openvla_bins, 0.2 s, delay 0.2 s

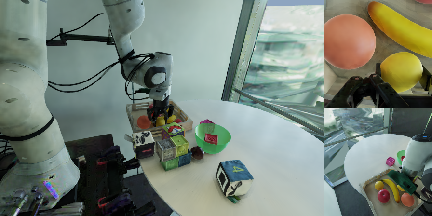R -10 80 811, -5 87 48, 88 -19 43, 57. Camera 493, 4 -88 -47

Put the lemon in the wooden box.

128 128 128 128 128 128 48
